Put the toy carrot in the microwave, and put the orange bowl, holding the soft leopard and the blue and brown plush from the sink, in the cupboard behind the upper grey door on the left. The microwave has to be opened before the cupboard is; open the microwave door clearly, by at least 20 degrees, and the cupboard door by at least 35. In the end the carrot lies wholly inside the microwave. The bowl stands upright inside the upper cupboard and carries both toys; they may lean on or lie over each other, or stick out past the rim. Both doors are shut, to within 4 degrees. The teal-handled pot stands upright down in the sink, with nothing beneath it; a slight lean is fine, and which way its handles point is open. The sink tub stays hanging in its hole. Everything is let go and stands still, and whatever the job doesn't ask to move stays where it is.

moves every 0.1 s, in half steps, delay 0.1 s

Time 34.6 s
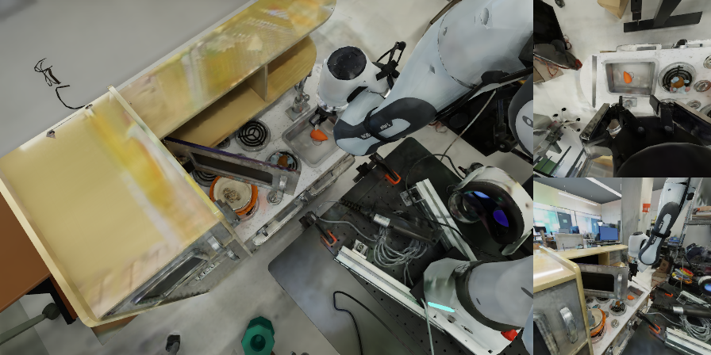C570 R544697369510597523428523434062e575547294

R509612541489480506500
R507612541491480508500
R502614540491480508500
R500616538491480508500
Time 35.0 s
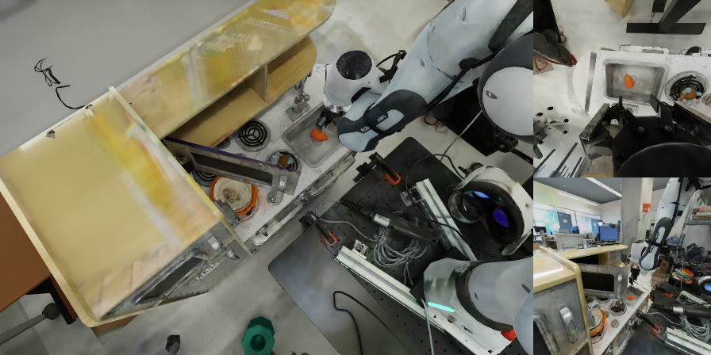C570 R550709374507598518435519426062e578556304

R498614539491480508500
R491588530493486507500
R486584529495486507500
R482576525497484507500
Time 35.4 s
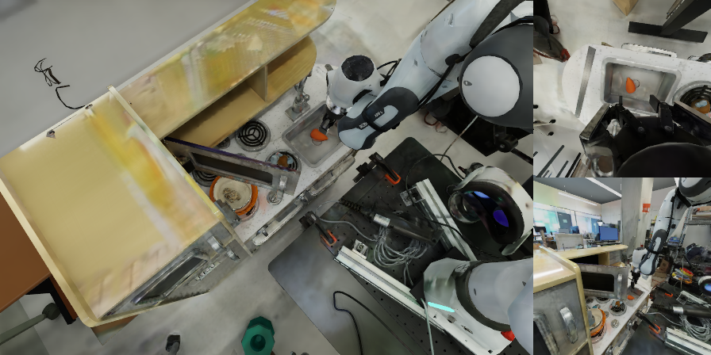C570 R552721378505599514442515420062e581566312

R479574524497484505500
R481570521497486505500
R483564519497488505500
R486554514499492504500
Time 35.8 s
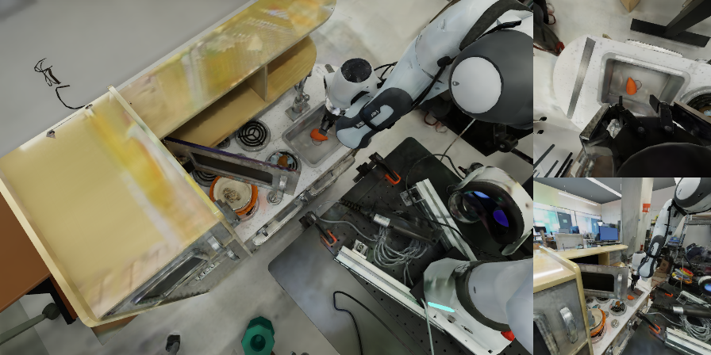C570 R552728380503599513447513416062e583572316

R485548510499492504500
R485544508499492504500
R483544509499492504500
R485544508499494504500
